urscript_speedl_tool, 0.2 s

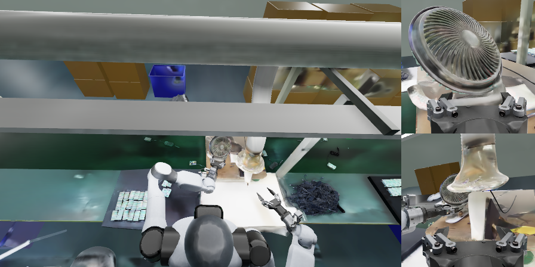R 422 1005 368, -44 21 87, 89 16 42, 90. L 184 1100 679, 37 20 91, 93 0 -38, 82. Camera 1155, 2 77 64, 100 -2 0

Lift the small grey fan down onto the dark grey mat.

speedl(in_tool([0.002, -0.026, 0.022, 0.05, 0.02, 0.10]), a=5) # right
rq_move(0) # right
speedl(in_tool([-0.004, 0.012, -0.032, -0.15, 0.00, 0.01]), a=5) # left
rq_move(123) # left
